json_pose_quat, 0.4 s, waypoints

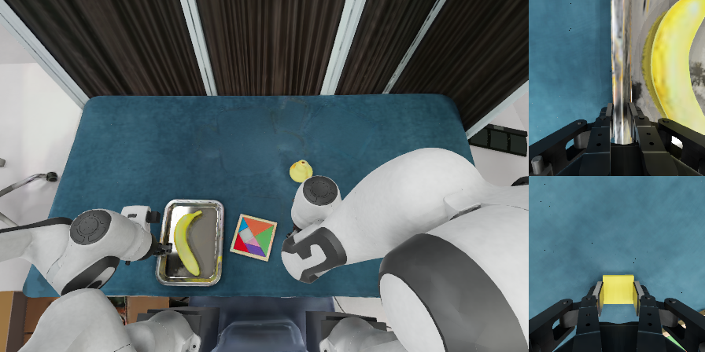R 310 -116 19, 0 0 -100, -76 65 0, 32. L 226 301 34, 2 -4 -100, 3 -100 4, 15. Camera 104 -12 877, 40 1 -92, 3 -100 0
{"right": {"position": [0.310, -0.116, 0.019], "rotation": [0.000, 0.418, -0.909, 0.000], "gripper": 0.032}, "left": {"position": [0.226, 0.301, 0.034], "rotation": [0.022, 1.000, 0.016, 0.008], "gripper": 0.015}}

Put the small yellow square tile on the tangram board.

{"right": {"position": [0.309, -0.116, 0.039], "gripper": 0.000}, "left": {"position": [0.231, 0.319, 0.031], "rotation": [-0.001, 1.000, 0.026, 0.002], "gripper": 0.000}}
